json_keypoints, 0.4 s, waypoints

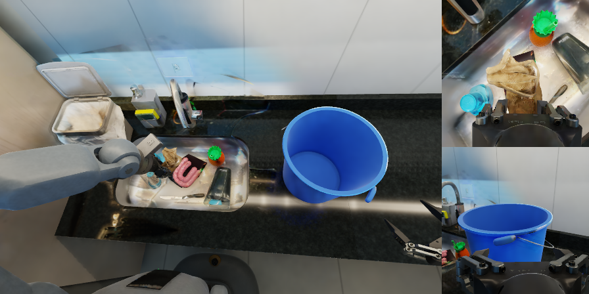R 297 -572 262, 84 46 -28, 48 -88 -1, 103. L 450 112 87, 28 -2 -96, -65 -74 -18, 46. Camera 165 -201 842, 45 13 -89, 7 -99 -10
{"right": {"points": [195.9, -626.6, 295.4, 268.0, -517.4, 262.5, 326.5, -625.8, 261.7]}, "left": {"points": [416.6, 115.1, 201.7, 428.7, 88.0, 80.8, 472.2, 136.8, 92.4]}}

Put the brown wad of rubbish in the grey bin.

{"left": {"points": [396.1, 241.7, 279.0, 453.9, 226.9, 174.4, 469.5, 238.3, 183.6]}}
